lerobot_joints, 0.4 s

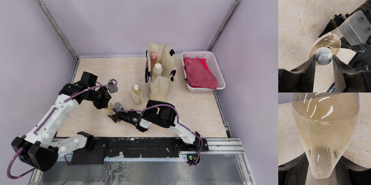R joints 68 134 52 81 1 0, 202 195 50, 39 92 -3, 92 -39 -2, 48. L joints -19 65 61 -62 19 37, 209 195 181, 25 -43 -86, -87 -49 -1, 30. Camera -111 -22 854, 50 3 -86, 0 -100 -3
{"right_j1.pos": 68.3, "right_j2.pos": 133.6, "right_j3.pos": 51.5, "right_j4.pos": 80.7, "right_j5.pos": 1.0, "right_j6.pos": -0.2, "right_grip.pos": 53, "left_j1.pos": -19.1, "left_j2.pos": 65.1, "left_j3.pos": 61.2, "left_j4.pos": -61.6, "left_j5.pos": 18.7, "left_j6.pos": 37.5, "left_grip.pos": 33}

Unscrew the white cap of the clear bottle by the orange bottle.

{"right_j1.pos": 68.3, "right_j2.pos": 133.6, "right_j3.pos": 51.3, "right_j4.pos": 80.5, "right_j5.pos": 0.4, "right_j6.pos": -0.8, "right_grip.pos": 5, "left_j1.pos": -29.8, "left_j2.pos": 58.8, "left_j3.pos": 56.6, "left_j4.pos": -55.2, "left_j5.pos": -7.5, "left_j6.pos": -4.5, "left_grip.pos": 0}
